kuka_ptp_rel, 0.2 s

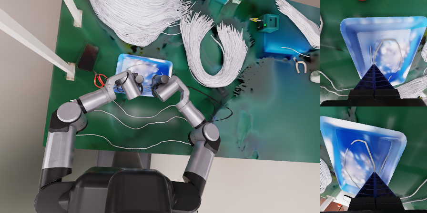R joints -63 -38 56 -75 -63 71 36, 465 -114 60, 17 8 -98, -97 -17 -19, 3. L joints -75 21 -66 -61 63 70 -52, 465 -10 62, 18 -7 -98, 98 -9 19, 3. Camera 298 32 1126, 5 -19 -98, 10 -98 20

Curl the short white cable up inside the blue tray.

R: PTP_REL {A1 1.91, A2 1.63, A3 -1.85, A4 1.43, A5 2.27, A6 -0.03, A7 -1.44}
R: GRIP(0.0)
L: PTP_REL {A1 0.70, A2 -1.08, A3 -0.44, A4 2.03, A5 -0.42, A6 -1.49, A7 0.83}
L: GRIP(0.0)
